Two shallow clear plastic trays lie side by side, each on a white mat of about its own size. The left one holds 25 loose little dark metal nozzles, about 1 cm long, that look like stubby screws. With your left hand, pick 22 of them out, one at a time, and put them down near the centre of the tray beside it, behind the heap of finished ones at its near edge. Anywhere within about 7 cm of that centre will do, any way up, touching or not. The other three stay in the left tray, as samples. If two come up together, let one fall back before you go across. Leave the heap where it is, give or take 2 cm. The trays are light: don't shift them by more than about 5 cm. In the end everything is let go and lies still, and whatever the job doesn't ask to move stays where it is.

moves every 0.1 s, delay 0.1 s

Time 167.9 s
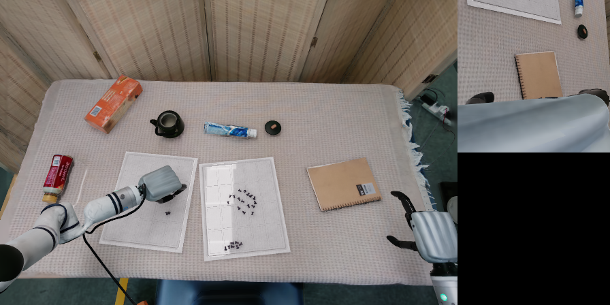C565 R603670281457576548503448585103e618600201 L456705304522595478580495560007e410607247

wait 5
L521487498501498501500
L542474495501497502500
L555465493500496500500
L551466493501495501500
L545483491499496500500
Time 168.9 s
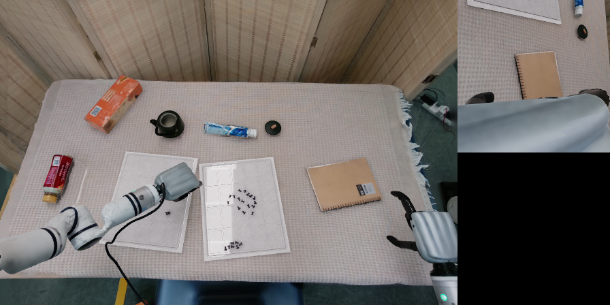C565 R603670281457576548503448585103e618600201 L472695304518597484578496563007e410599248

L541499490498497499500
L539507491499497500500
L528504492
L523511494499498499500
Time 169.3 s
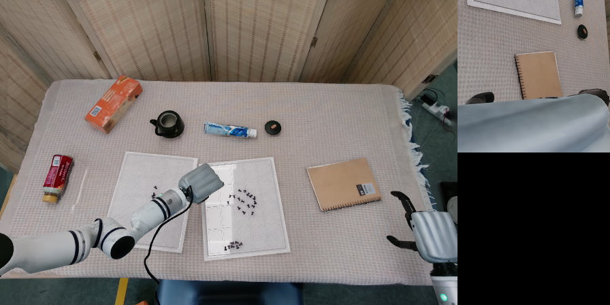C565 R603670281457576548503448585103e618600201 L487693302518597485575496566007e416599251

L524519496501497501500
L533522492500498501500
L522515494
L515518497500499500500
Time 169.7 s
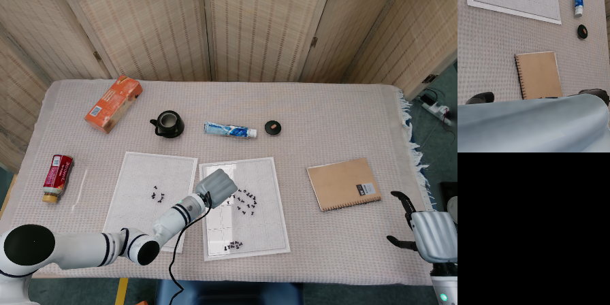C565 R603670281457576548503448585103e618600201 L496700300517597486573497569007e426604255

L512523499501498501500
L514524495500498501500
L512519496
L509515498501499501500
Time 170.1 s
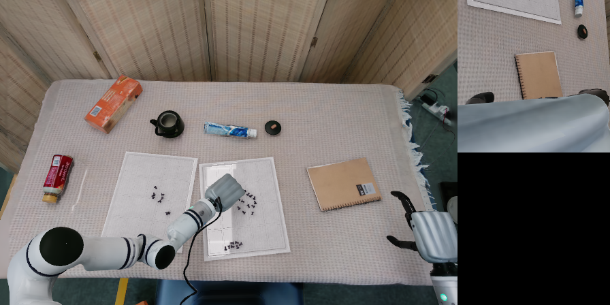C565 R603670281457576548503448585103e618600201 L501708300517598487571497570007e432611255

L505509498
L503508497
L501509500501499501500
L501510499
